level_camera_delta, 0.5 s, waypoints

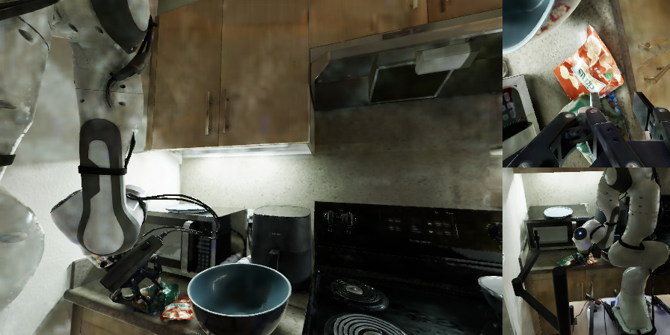R -274 323 600, 37 81 46, -50 59 -64, 39. Camera 423, 0 -7 100, 100 -2 0

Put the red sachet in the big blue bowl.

R495507491497498504499
